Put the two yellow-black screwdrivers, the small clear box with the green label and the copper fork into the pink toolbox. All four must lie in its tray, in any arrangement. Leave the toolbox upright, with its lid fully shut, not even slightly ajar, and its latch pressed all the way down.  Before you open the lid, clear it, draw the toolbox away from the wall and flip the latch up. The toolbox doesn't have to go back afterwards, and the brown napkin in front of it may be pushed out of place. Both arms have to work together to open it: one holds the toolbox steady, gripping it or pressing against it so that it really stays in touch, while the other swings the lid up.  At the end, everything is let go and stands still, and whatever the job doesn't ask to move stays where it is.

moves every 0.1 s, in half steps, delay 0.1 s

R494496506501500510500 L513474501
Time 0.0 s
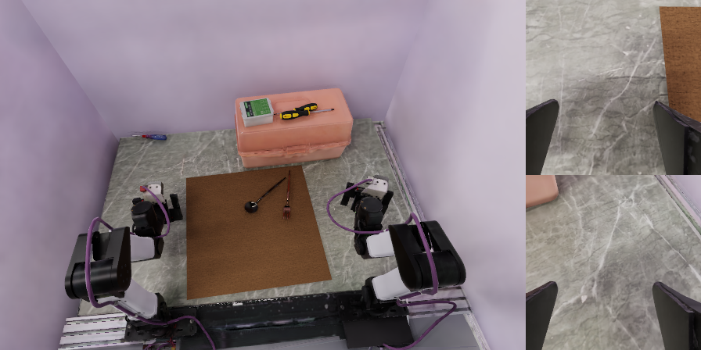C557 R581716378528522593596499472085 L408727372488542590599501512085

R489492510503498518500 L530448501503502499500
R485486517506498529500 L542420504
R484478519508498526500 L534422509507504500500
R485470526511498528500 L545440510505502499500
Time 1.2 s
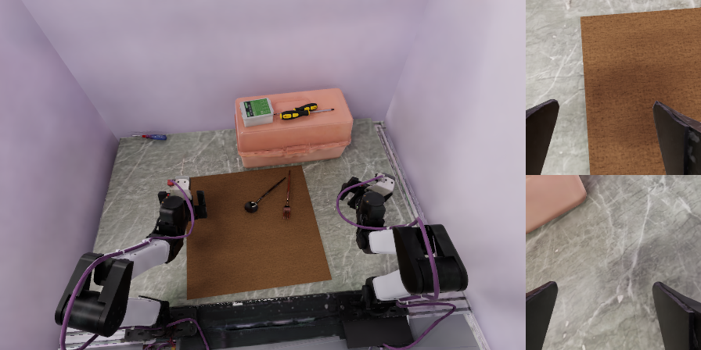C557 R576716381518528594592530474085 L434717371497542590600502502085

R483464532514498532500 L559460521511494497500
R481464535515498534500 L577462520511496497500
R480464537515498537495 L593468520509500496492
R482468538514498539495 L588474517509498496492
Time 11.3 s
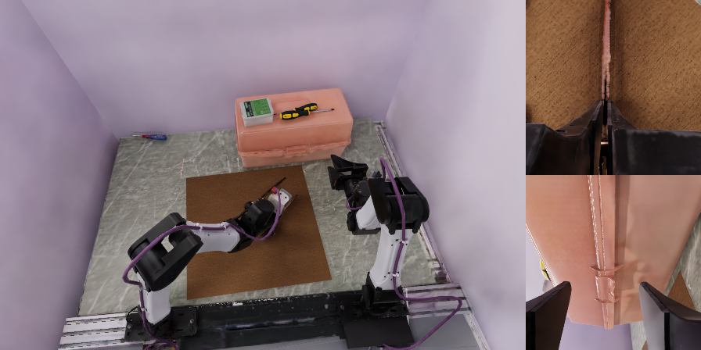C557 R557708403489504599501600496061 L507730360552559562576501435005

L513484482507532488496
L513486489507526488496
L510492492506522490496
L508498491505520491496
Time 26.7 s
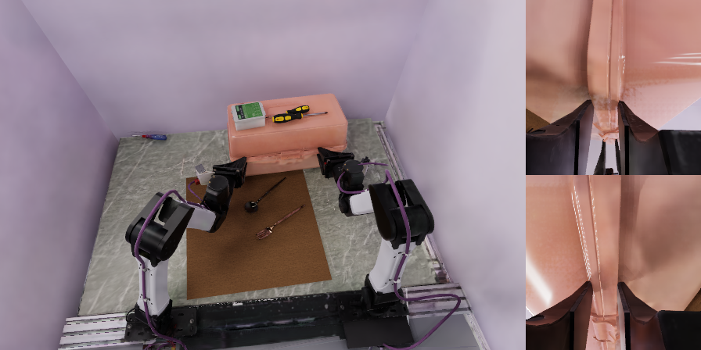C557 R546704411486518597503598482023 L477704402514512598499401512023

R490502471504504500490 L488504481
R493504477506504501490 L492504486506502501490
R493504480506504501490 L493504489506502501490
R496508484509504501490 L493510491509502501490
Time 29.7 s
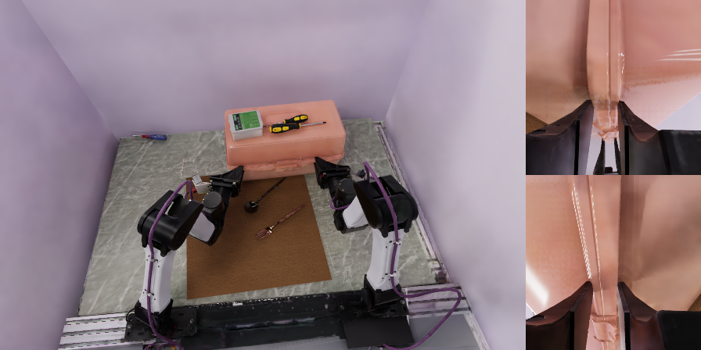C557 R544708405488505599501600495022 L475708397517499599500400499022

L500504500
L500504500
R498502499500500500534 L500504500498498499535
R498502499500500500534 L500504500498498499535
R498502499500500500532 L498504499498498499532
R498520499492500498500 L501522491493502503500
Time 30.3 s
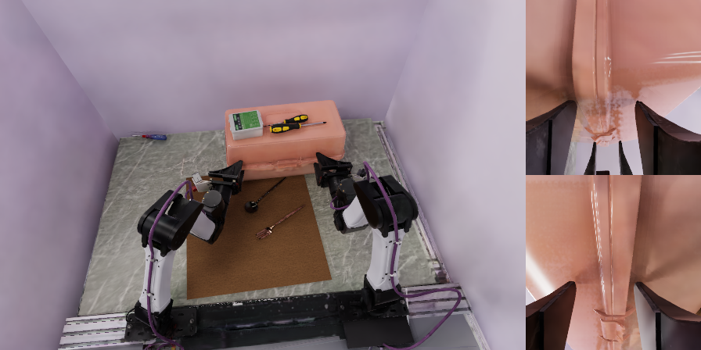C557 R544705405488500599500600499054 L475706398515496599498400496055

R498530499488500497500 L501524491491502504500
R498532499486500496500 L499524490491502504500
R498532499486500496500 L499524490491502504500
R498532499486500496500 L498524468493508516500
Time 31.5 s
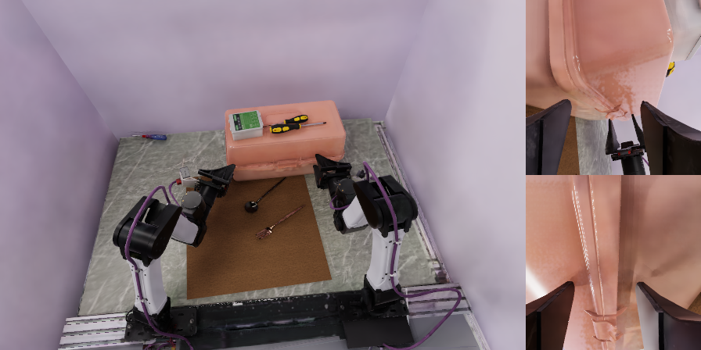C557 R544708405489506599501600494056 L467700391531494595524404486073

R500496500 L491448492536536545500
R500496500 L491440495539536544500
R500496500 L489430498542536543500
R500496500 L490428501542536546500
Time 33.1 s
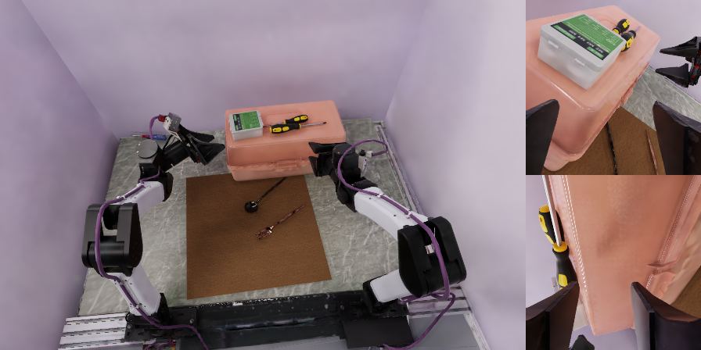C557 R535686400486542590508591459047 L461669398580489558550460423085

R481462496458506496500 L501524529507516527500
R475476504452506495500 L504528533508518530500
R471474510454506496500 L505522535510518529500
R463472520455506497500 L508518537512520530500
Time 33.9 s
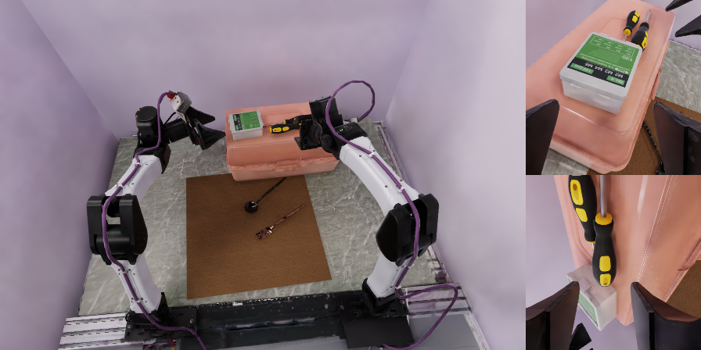C557 R523672408488568573512574433046 L462665409588501547547487413085

R484500507473506498500 L512532514502518520500
R484496507479506499500 L514528511501518517500
R490500501480506498500 L516528507501516514500
R494500499482506499500 L516526505499516513500
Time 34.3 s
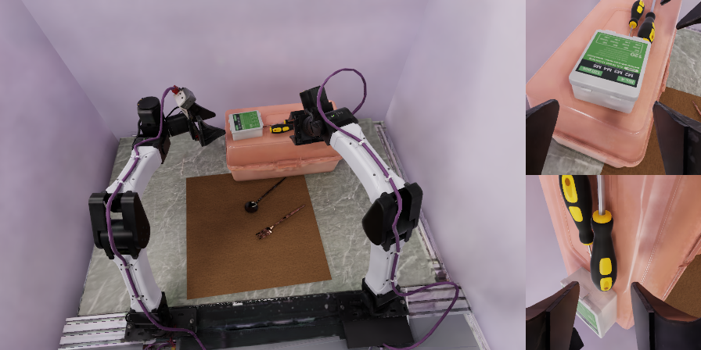C557 R519673410489575565513566426046 L463665412590507544544494411085

R493498500484506500500 L516526505500516512500
R495498501486506501500 L514522504500516512500
R496496500486506501500 L514522504501516510500
R495496497487506502500 L513522501499514509500
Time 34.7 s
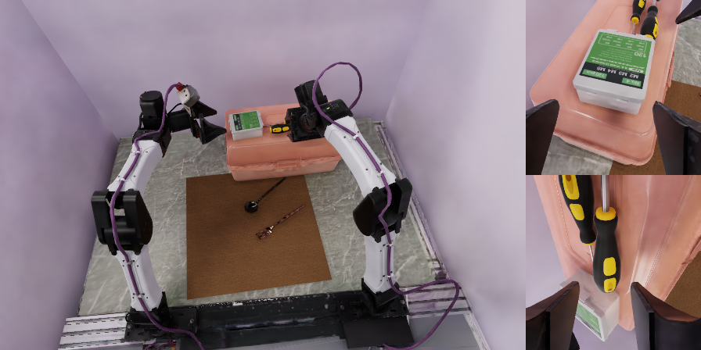C557 R517673412491578562514562423046 L463665414590511542542499409085

R497496493490504501500 L514524497497514505500
R502500489492504502500 L513526494495512504500
R504498489492504502500 L511524493495510501500
R504496493493504503500 L510520494496510500500
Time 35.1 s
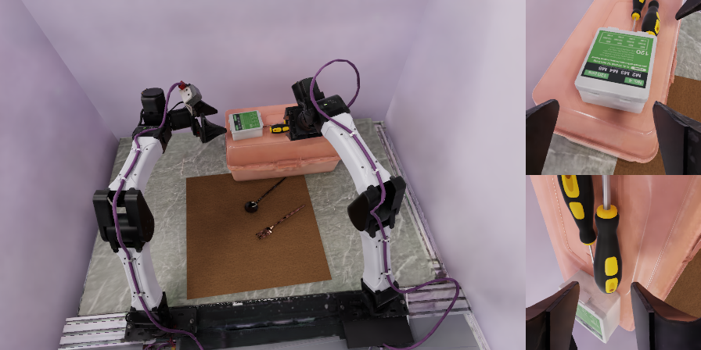C557 R517673413491580559514560421046 L464665414590514540540501409085

R504494493495504504500 L512518495496510500500
R503494495498504503500 L511516497497510501500
R503494495498504503500 L508510495498506499500
R502494497 L503502495
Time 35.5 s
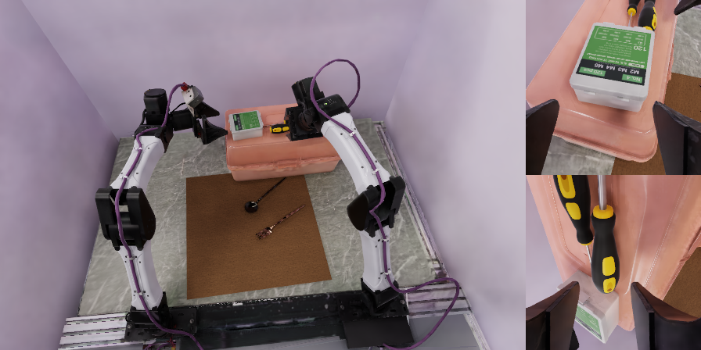C557 R517673412492581558514559420046 L465668414592515537537500407085

R502494497 L500496496
R500492500
R500494500
R500494500
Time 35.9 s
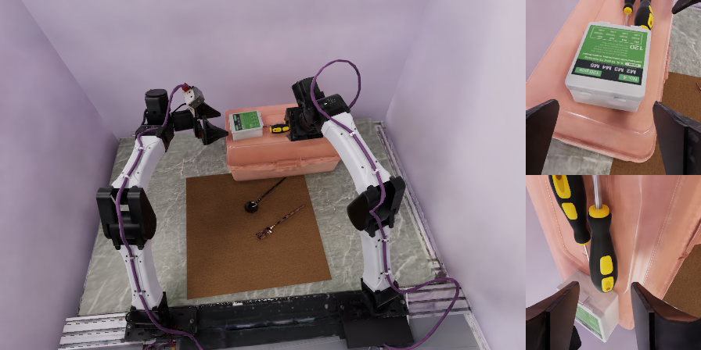C557 R517673412492581557512558419046 L465668414592515536536499407085

R500496500
hold
L498494499
L498492499
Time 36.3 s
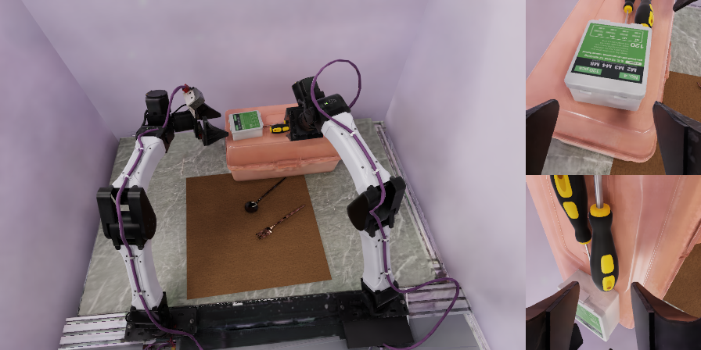C557 R517673412492581557512558419046 L465669414592515536536499407085

L498492499
L498492499
L498494499
L498494499
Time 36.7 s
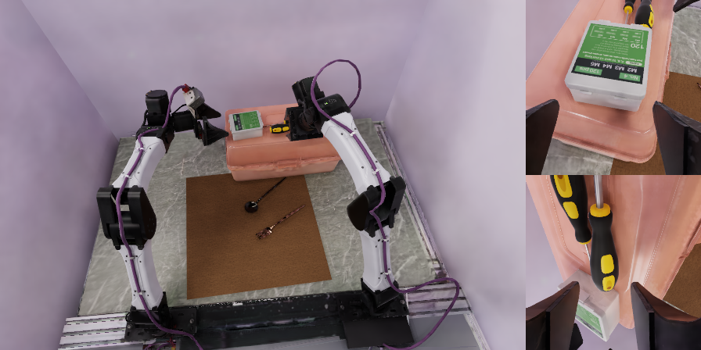C557 R517673412492581557512558419046 L465669414592514536536499407085

L499494497
L499494497
R483508509500496500500 L502508501502502501500
R468516514497494501500 L504520505
R459522518497492501500 L506530506502504501500
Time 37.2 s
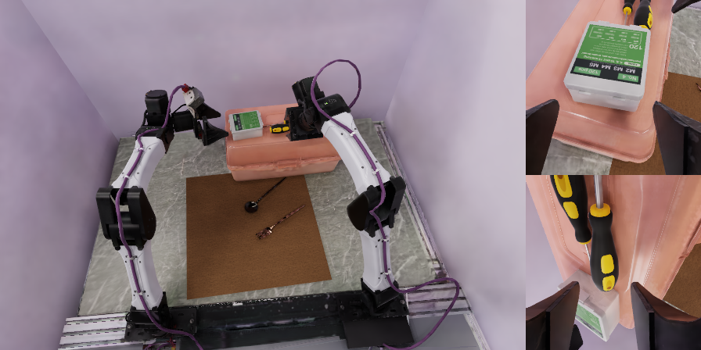C557 R517672412491581558512559420046 L465668413592514536536499407085

R453534516496490500500 L507538509
R466546506490492497500 L508534507
R476546505491494495500 L508538510499506502500
R485536510493496496500 L508544510499506502500
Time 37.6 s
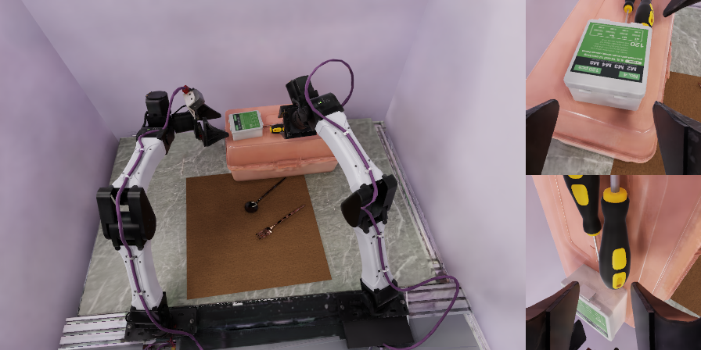C557 R512674415489580558513560421046 L465670414592514536536500407085

R487534511495496497500 L511548509499508502500
R486536512495496497500 L512554512497508501500
R487542511493496496500 L512560512497508501500
R486542512493496496500 L512564514497508501500
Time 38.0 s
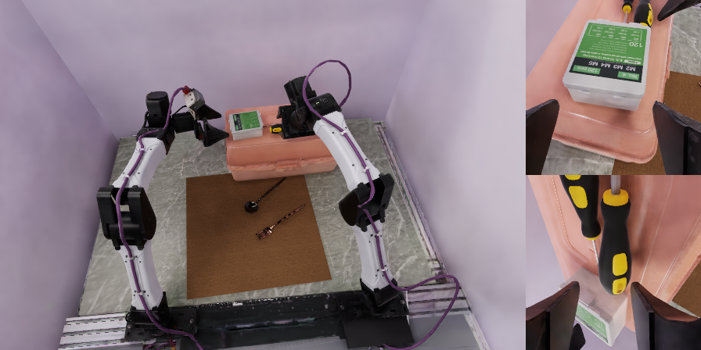C557 R511675416489581558513559421046 L466670414593514535535501406085

R486540512495494497500 L512562512497508501500
R488532509495496497500 L510558511497506501500
R490526506497496498500 L509554508496506502500
R490524506498496496500 L509550508496506502500
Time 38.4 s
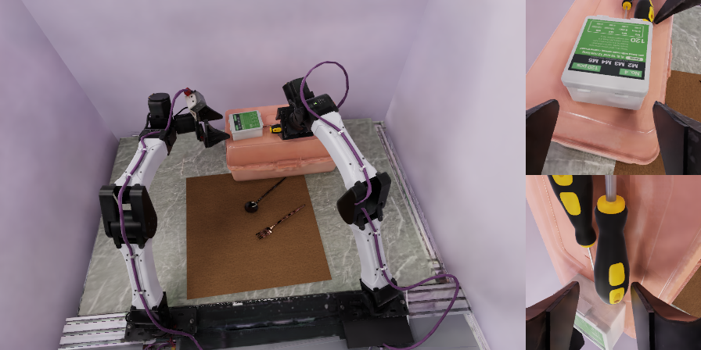C557 R510678417489581557514558420046 L466672414593513534534501406085

R491524504498496496500 L508548510496506502500
R491524504498496496500 L509548508495506501500
R491524504498496496500 L508548507495504501500
R491524504498496496500 L505540508495504501500
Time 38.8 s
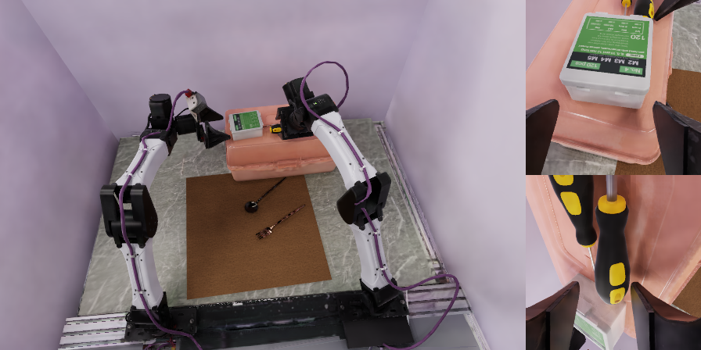C557 R510678417489581557514558420046 L467674414593514533533501406085

R493524503498496496500 L504522505
R495516501 L502504501
R498510499 L500490500
R501512498 L500484500
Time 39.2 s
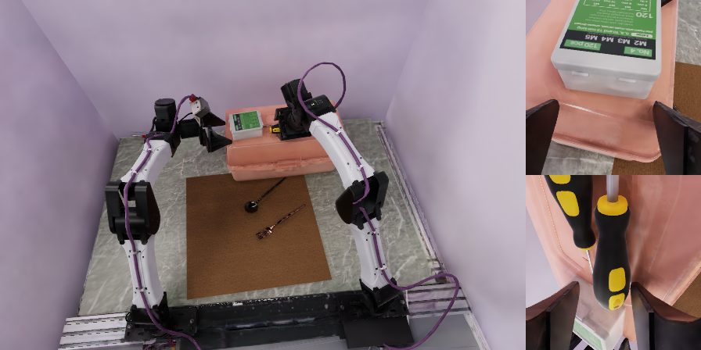C557 R509679418488581557515558420046 L467680415594515531532498405085

R502510497 L500486500
R502510497 L500490500
R502510497 L500494500
R502510497 L500494500
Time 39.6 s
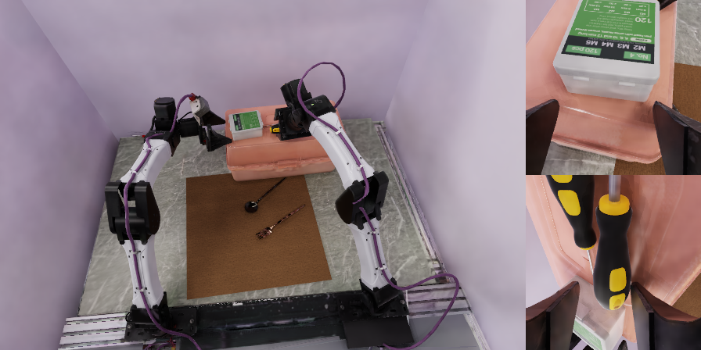C557 R509679418488581557516559420046 L467679415594515531532500405085

R502510497 L501496498
R502510497
R502510497
R504510498
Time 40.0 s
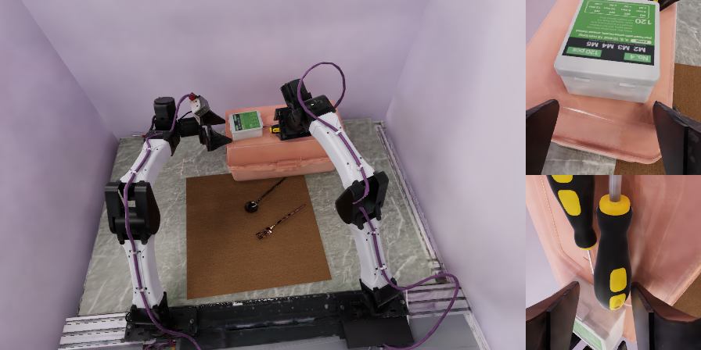C557 R509679418488581557516559421046 L467679415594515531532500405085

R504510498
R503510495
R503510495
R503512495497500498460 L505498499
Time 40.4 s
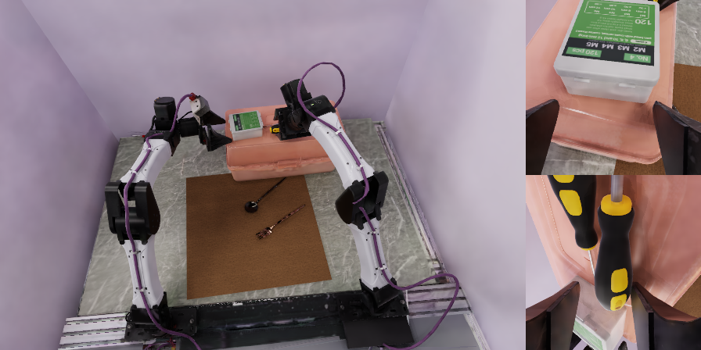C557 R509679418488581558516559421046 L467679415594515531531500405085

R503516495496500500460 L512498500
R503510495497500498466 L518498501
R503508495497500498470 L521498503
R507486481497500498470 L513498505
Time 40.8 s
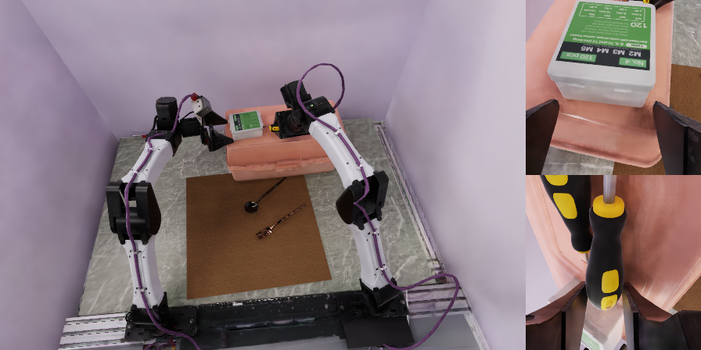C557 R509680418488581558516559421031 L469679415594515530530500405085

R509466468497500498470 L504498509
R521452445492502498490 L496500514500494500500
R531436425491504499490 L494500518500492500500
R548440403485506498490 L493500519502492501500
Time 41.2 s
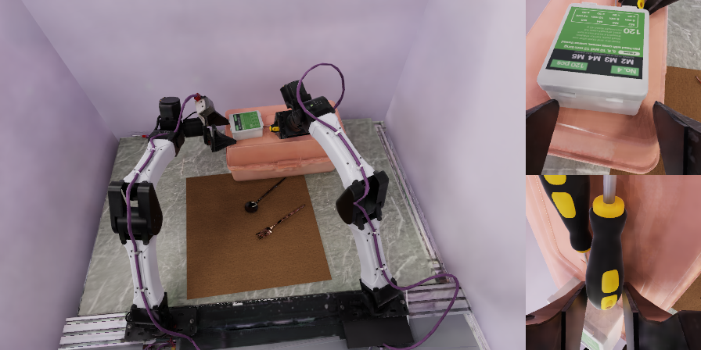C557 R509680417488582556516558420031 L471678414595515528529499404085

R560446391481510500490 L494500522502494501500
R565450394482512503490 L493500524502494501500
R565452406487516506490 L494500522502494501500
R563452417489516510490 L493512519497494501500
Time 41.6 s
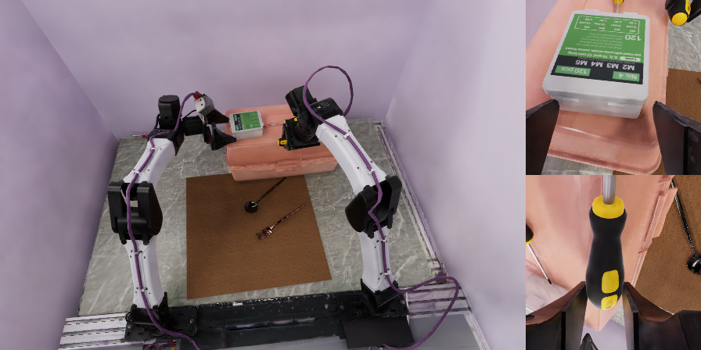C557 R516682401494590543518543412031 L471676415595514529529501404085

R566446425493518512490 L494522518495494501500
R569450439495520513490 L496522519495494501500
R571460447496522511490 L498522520495494501500
R569474450494522510490 L500522516495494501500
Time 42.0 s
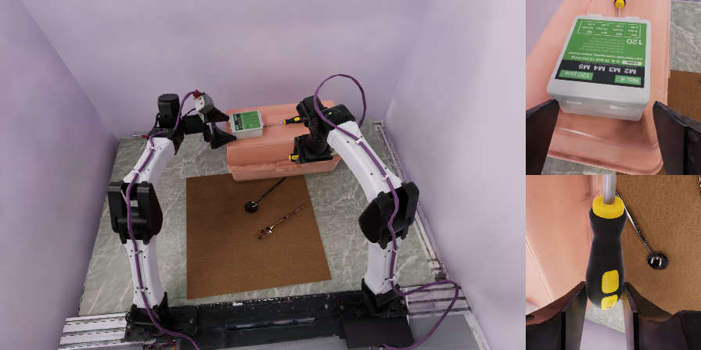C557 R525684388498595531515531406031 L471676415595514529530502404085

R567492465492520509490 L502516513496496500500
R564502478494520510490 L505512512
R563510488494520510490 L507512511
R558516500497518510490 L509512512
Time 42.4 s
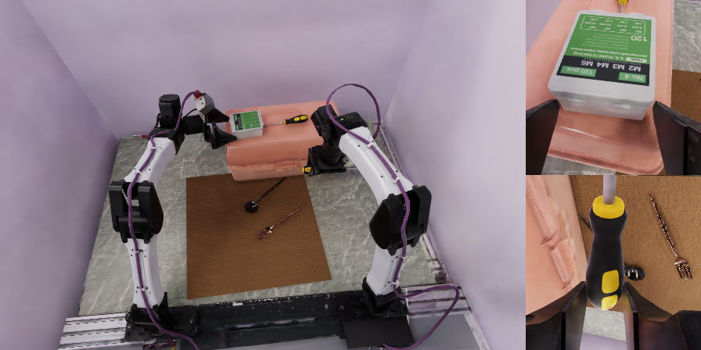C557 R536692381501598518507518402031 L471677416594514530530500405085

R553514513501516510490 L509510512
R548516521503514511490 L509508512500498500500
R531498526508510510490 L506506513
R533506527507508509490 L505506515502500501500
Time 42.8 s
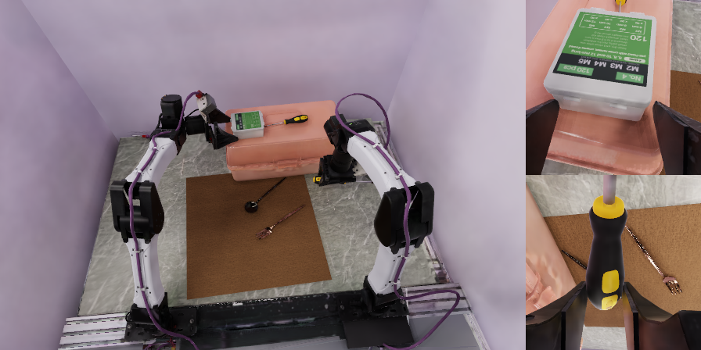C557 R545701378502600507499507400031 L473677416595514529530499405085

R535520528503508507490 L503508514
R546542525497510505490 L505508512499502502500
R539530525500510504490 L503514507
R531532526501508505490 L506514506497504501500
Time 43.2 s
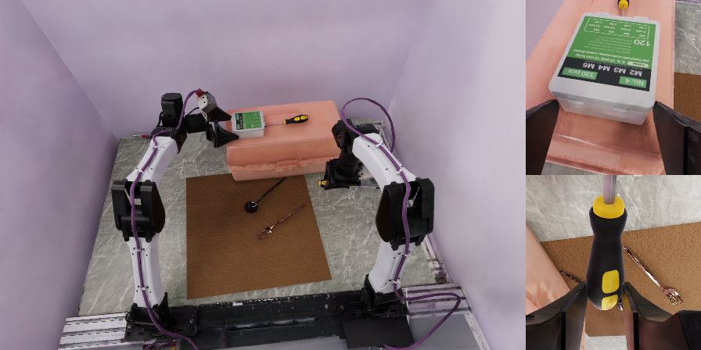C557 R551709378502600501496501400031 L473676417595514529530500404085

R527532530506506506490 L506516501
R530542527504508505490 L506516501499506502500
R528552528504508505490 L507514500499508502500
R519548530509506505490 L506512501500508500500
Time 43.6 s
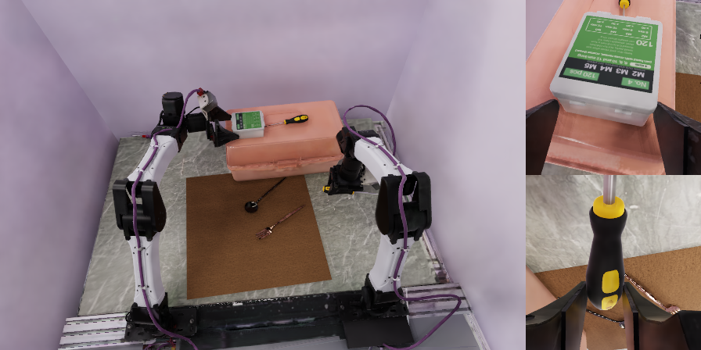C557 R555719378502600496493496400031 L473677418595514529529499404085

R508534533513504505490 L507514500500508500500
R504514537516504505490 L505516499500508500500
R503506539516504505490 L505514499500506500500
R504502537516504505490 L504508500
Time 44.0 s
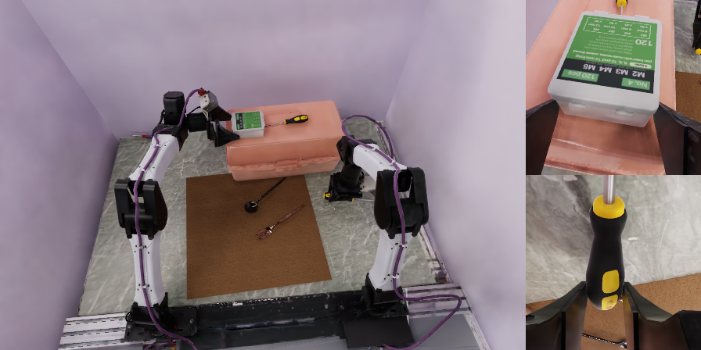C557 R556728378502600493493494400031 L474678418595514526527499404085

R504502533514504504490 L503504499
R504502528514504504490 L503504499500504500500
R505498531514506504490 L503504499
R505496531514506504490 L503504499
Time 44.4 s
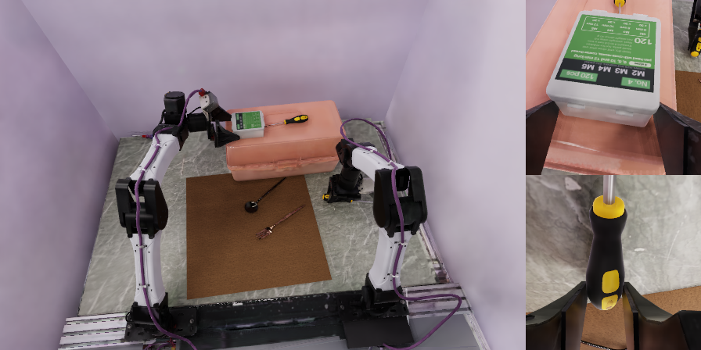C557 R556732378502600494493495400031 L474678418596514525525500403085

R504496533511506504490
R504496533511504504490
R505490531511504504490
R504486528512504503490
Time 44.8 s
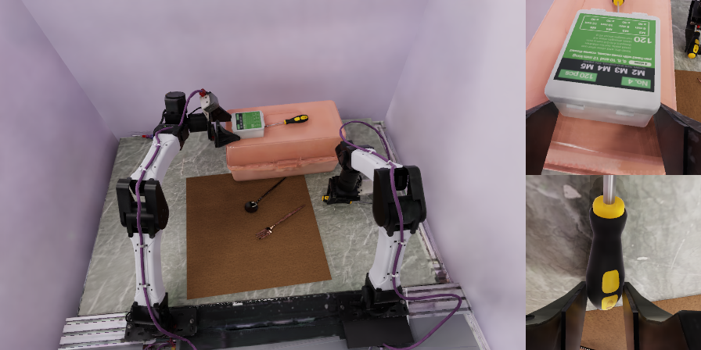C557 R556734378501600495493495400031 L475678418596514524524500403085

R504486528512506503490
R505486526510506503490
R505486526510506503490
R505486526510506503490
R505486524510506503490
R504486521508504502490
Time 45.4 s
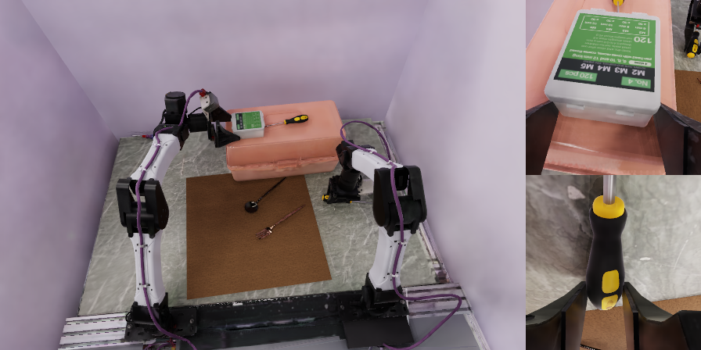C557 R557734380500600496492496400031 L475678418596514524524499403085

R501488514506502501490
R498488511
R498488508
R498488508
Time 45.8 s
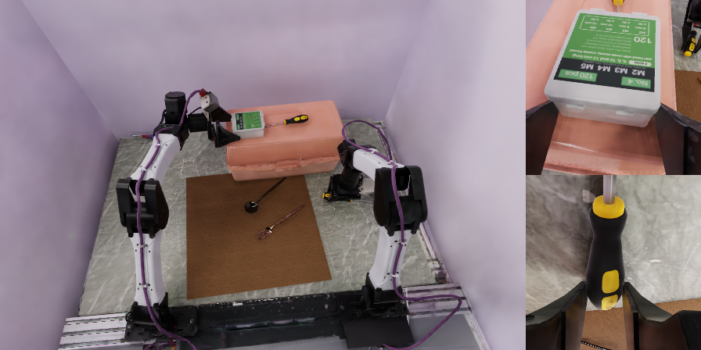C557 R557734381500600499492499400031 L475678418596514524524499403085

R498488508
R498488508
R499490506
R499492502
R499496497
R499496497
